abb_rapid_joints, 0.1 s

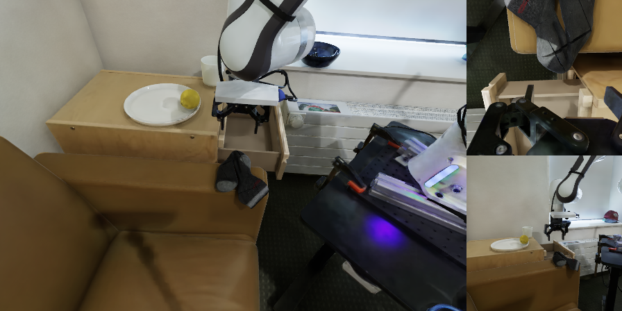R joints 77 33 -41 -131 44 149 46, 437 262 263, 0 0 -100, 74 67 0, 89. Camera 90 630 662, 50 -51 -70, -67 -74 6
MoveAbsJ [76.6,32.9,-41.1,-131.3,44.5,149.2,46.4], vmax, fine, tool0;
g_MoveTo 88.6;

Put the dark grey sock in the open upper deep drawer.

MoveAbsJ [75.0,35.7,-37.7,-130.6,48.5,150.9,46.9], vmax, fine, tool0;
